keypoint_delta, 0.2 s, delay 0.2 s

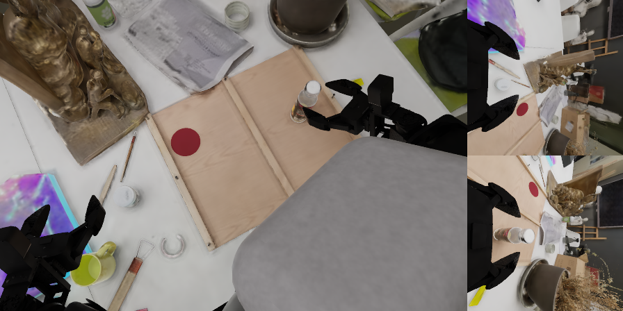R 210 738 361, -63 50 60, 69 0 72, 92. L -346 648 76, -15 58 80, 98 -2 20, 92. Camera 898, 0 97 26, 100 0 0

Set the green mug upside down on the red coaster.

R506473496503500503496500496
